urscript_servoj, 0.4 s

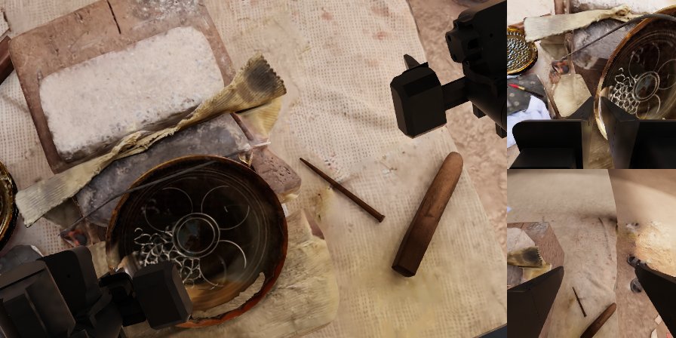R joints 1 69 74 -44 1 -1, 350 -229 429, 77 0 -64, 1 -100 2, 86. L joints 3 63 53 -46 20 1, 280 181 318, 54 -33 -78, -17 -94 28, 6. Camera 93 97 1193, 27 -11 -96, -38 -92 0
servoj([0.0112, 1.2051, 1.2919, -0.7763, 0.0112, -0.0145]) # right
rq_move(0) # right
servoj([0.0462, 1.0987, 0.9253, -0.8077, 0.3569, 0.0143]) # left
rq_move(237) # left

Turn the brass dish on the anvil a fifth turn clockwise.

servoj([-0.0034, 1.2923, 1.1752, -0.9524, 0.3072, 0.3470]) # left
rq_move(253) # left
